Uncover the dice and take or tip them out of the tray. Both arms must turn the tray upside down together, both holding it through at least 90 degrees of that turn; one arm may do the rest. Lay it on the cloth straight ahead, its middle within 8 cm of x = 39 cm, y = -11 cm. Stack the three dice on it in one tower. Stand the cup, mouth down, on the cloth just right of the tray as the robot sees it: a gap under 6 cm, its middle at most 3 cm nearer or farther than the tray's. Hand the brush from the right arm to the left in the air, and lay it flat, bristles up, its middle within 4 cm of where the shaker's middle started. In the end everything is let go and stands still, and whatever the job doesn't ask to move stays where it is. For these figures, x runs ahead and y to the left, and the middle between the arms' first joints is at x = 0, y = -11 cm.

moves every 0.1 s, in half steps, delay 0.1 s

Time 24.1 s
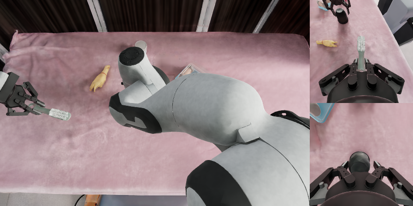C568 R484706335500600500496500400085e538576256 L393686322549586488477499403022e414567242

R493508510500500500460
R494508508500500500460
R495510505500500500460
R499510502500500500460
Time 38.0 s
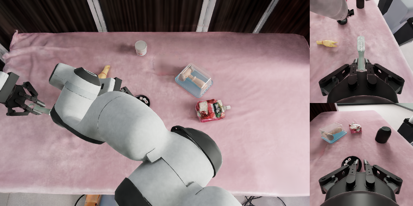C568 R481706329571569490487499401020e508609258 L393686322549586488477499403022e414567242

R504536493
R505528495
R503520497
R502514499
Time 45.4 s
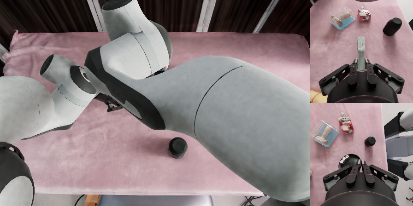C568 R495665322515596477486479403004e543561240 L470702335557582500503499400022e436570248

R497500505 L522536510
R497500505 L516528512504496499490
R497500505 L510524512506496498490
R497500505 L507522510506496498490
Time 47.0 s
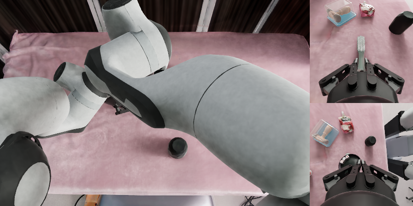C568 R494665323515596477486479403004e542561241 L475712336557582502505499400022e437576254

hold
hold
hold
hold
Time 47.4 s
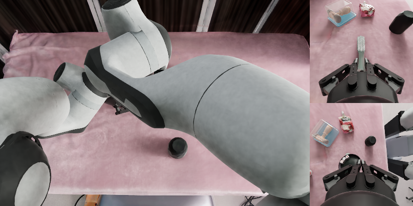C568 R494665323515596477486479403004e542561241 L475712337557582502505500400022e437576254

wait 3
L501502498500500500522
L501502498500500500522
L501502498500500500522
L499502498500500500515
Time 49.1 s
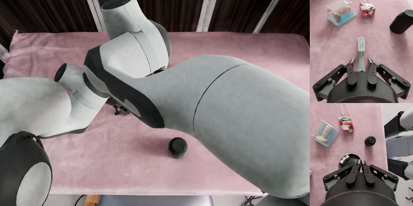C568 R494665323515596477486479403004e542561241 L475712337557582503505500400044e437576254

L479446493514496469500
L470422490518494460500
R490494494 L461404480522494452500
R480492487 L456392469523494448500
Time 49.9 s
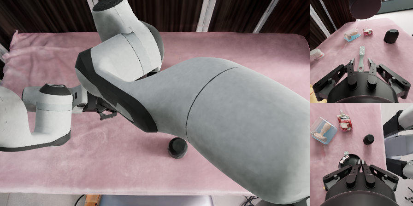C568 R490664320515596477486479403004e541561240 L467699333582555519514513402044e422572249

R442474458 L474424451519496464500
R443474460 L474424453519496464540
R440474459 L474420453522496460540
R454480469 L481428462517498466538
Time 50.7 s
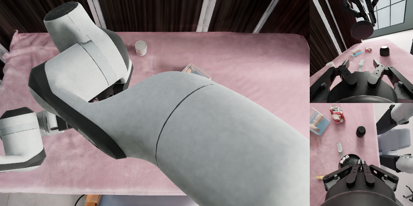C568 R470656308516596477487479403004e536560236 L457682320594513531527524407083e408570242

R440476459 L465434456520494459500
R451480468 L471442465517496464500
R450480469 L471444463517496464500
R454482471 L473446464517496464500
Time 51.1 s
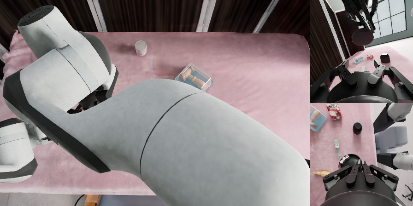C568 R462653302516596478487480403004e534560234 L452675315594495534534527410085e403571241

R455484473 L477444463517498464500
R463488479 L486448466517498464500
R468492484 L494452471515498465500
R476498490 L499456475514498469500
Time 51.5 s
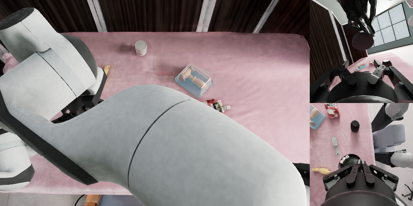C568 R457650298516596478487480403004e533560233 L450670312591480536541528413085e398573241

R479500493 L503460481513498471500
R484502496 L503466487510500476500
R487504497 L504468491509500479500
R487506499 L505470495509500479500
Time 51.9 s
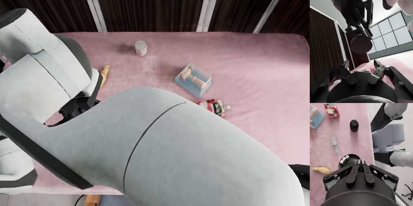C568 R455649297516596478487480403004e532560233 L451666309587467535545528415085e395577242

R489506499 L505468496509498479500
R489506499 L506472498507498481500
R492506500 L499476498506500486500
R494506502 L495478497505500488500
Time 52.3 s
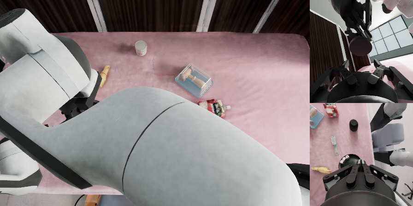C568 R454649297516596478486480403004e532560233 L453664309585461535547528416085e395579244

R497504503 L491480496504502491500
L489480499502502491500
L491480498502502491500
R502498501 L491480498502502491500
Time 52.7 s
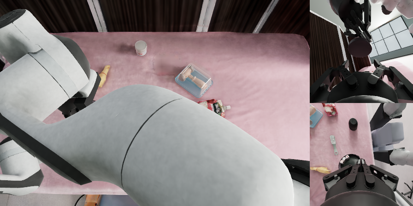C568 R453650297515596477485479403004e531561235 L453664309584459535548527417085e394579244

R502498499 L493484498502502493500
L494490500
L498496499
hold
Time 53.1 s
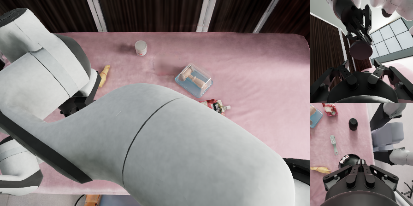C568 R453650297515596477485479403004e531561235 L452662309583456535549527418085e394580244

hold
hold
hold
hold
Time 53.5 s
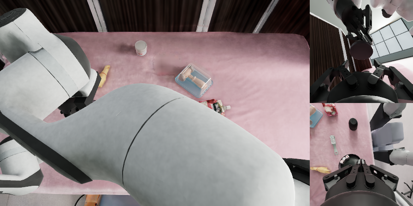C568 R453650297515596477485479403004e531561235 L452662309582456535550527417085e393580244

hold
hold
hold
hold
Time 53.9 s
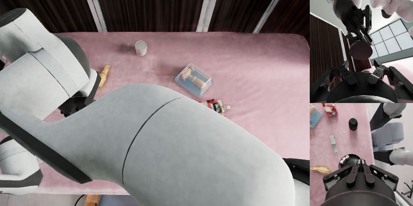C568 R453650297515596477485479403004e531561235 L452662309583456534549527417085e393580244

L509492502
L520484505
L529474506
L534466509
L523464506
L510466499497496503500
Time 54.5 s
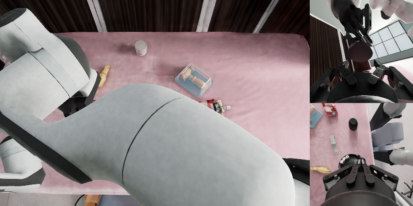C568 R453650297515596477485479403004e531561235 L455660309583454532547527416085e394580244

L498470492495494505500
L492472488495494504500
L491478490495494504500
L494484493497494503500
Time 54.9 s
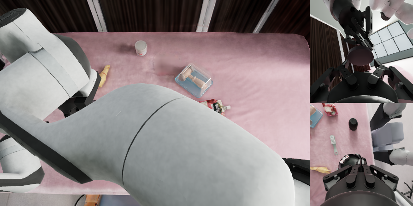C568 R453650297515596477485479403004e531561235 L456656308583455531546527416085e395577242

L496488495497494503500
L499490496497494503500
L501492496497494503500
L499492498497494503500
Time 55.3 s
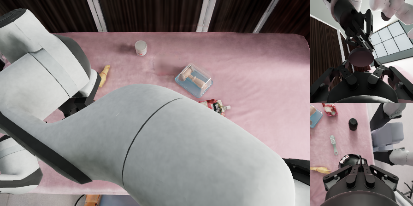C568 R453650297515596477485479403004e531561235 L455656308583455532547527416085e395576241

L499492498499494502460
L502494499499496502460
L504496501499498502460
L504498501501500502460
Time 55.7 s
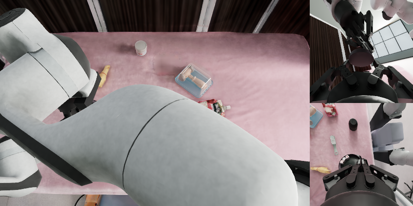C568 R453649297515596477486479403004e532561234 L454655307583456534549526417079e396574240

R501506502 L505500503500500500460
R501506502 L505502503500500500460
R501506502 L504502501
R498506501 L504502501
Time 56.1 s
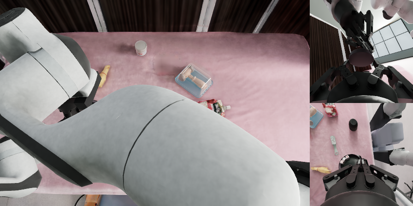C568 R454649297515596477485480403004e532561234 L455654308583456535549526417079e397573240

R498506501
R498504501
R498504501
R496504501
R496504501
R496504501
R496504501
R496504501
R496504501
R496504501
R496504501
R496504501
R496504501
R496502501
R496502501
R496502501
R496502501
R496508501501500504496 L500504500501500504490
R496516501500500508496 L500512500500502508490
R498532501499502519496 L500530500499502517490
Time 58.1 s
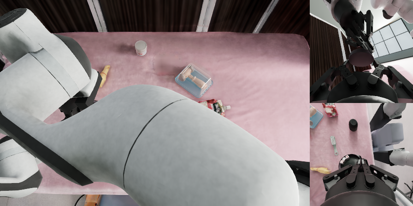C568 R454650297516596477486479403004e532561234 L455655308583457535549526417079e397573240

R498546501497502528496 L500544500497502526490
R501562498496502538496 L499560496498502536490
R502568493496502545496 L500568494497504542490
R504572491495504549496 L501570489497506547490
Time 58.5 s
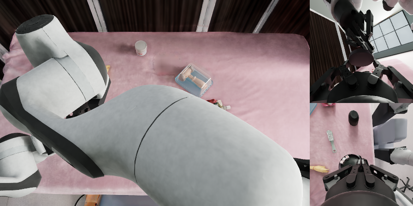C568 R454658298504597475489475404004e534560235 L454663309587468538547530417079e397573240

R506570490495504549496 L503568489495508549490
R505568488497504549496 L503566487495508549490
R503568489497504549496 L501564487495506549490
R503568487497504549496 L498564486495506549490
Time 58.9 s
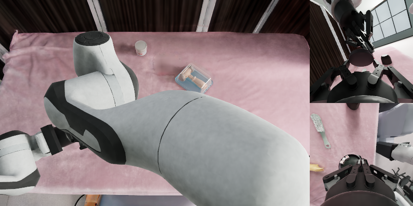C568 R456670299481594471495470405004e539559236 L454677309592491538539537415079e401571240

R501568487497502549496 L498564486495506549490
R497570488495500549496 L494564485495504549490
R493570490495500549496 L490566488493502550490
R492572492493500550496 L487568489493502550490
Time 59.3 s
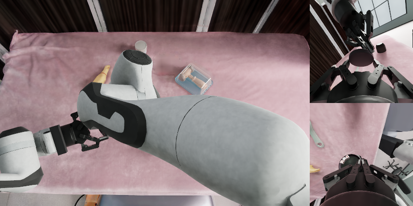C568 R458682298459586470501467406004e542561239 L455688309592513536527542414079e406569240

R490574494493498550496 L485568492494500552490
R489564497496498551496 L484558496496498551490
R487554499496498551496 L482548497496498551490
R485540500496498551496 L481534499496498551490
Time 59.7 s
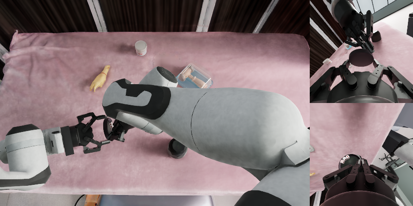C568 R459692297442575467507465407004e547566248 L456698308588533534517544412079e410567241

R484530502496498551496 L481522499496498553490
R482516503496498551496 L480506502498498551490
R482502503496498551496 L478494502497496549490
R481492505495496549496 L478484502498496544490
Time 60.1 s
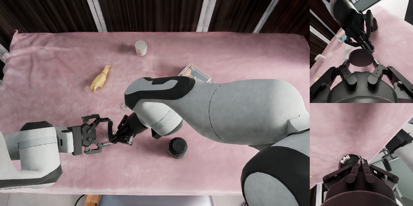C568 R460700297425557466515465407004e555575258 L455706307577556531504544410079e418564239

R481486505495496547496 L478480504497494542490
R481484507496498543496 L478478504496494538490
R481484507497498540496 L479478506495494535490
R481476507496500538496 L481470505497494532490
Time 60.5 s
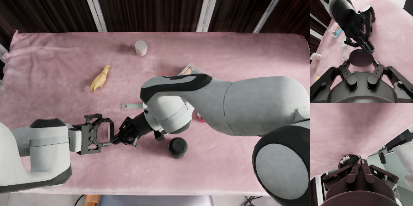C568 R460701296416542464522467408004e563583264 L455706306564571530495543410079e424560235

R482470509496500537496 L481464505496494530490
R482458509496500537496 L483452507496494530490
R484446509496498537496 L483440507496494530490
R484434509497500540496 L485426506497496532490
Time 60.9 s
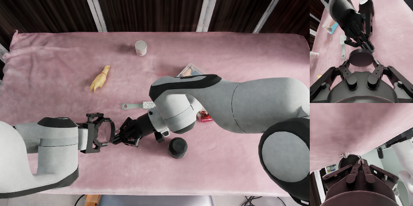C568 R460700296411529464527468409004e568589267 L454705306554580528490539409079e429557232

R484424509497500542496 L485416506497496534490
R486418508497500542496 L487408506498496536490
R486414508497498542496 L487406506500494537490
R487414506498498544496 L489404505500494537490
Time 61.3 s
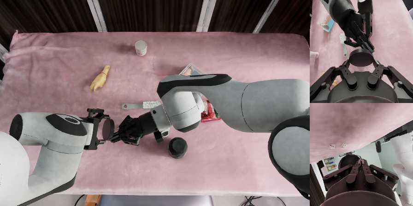C568 R460694297408516463531470410004e572592267 L453698307542587525483535408079e433554224

R487414506498500544496 L488406503502494537490
R487422506499500540496 L488414503503494532490
R487430506497500534496 L488422503504492528490
R488444508499500527496 L491438505504492522490
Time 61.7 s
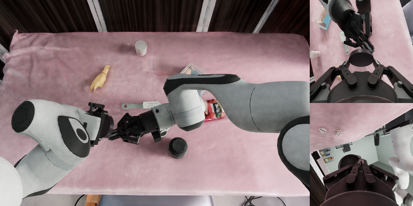C568 R460684296407497463536474410004e577595268 L452687306525594522476528407079e436549213

R488454510500500521496 L493448506504492515490
R490466509501500516516 L494462508505492509490
R491472511501500512516 L494470510505494505490
R491476511501500510514 L496474509505494503490
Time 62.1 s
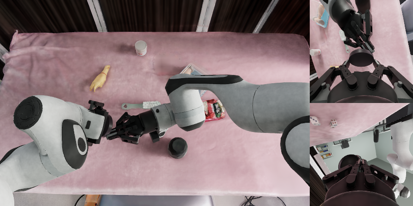C568 R459680296408490463538476411011e579597268 L452682306518596523475527407079e437548207

R492474515503500510505 L490480507505494503490
R494474516505500509500 L485484506503494503490
R495472518504500507500 L483488505503494503490
R498474515504500507500 L483490505502494501490
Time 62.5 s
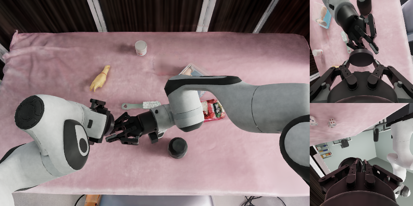C568 R459681296408489463539476411020e579598269 L453681307518595524475528407079e437548206

R499478511 L484494502
R501484504 L487500499
R502492499 L493504496
R501496498 L497506497
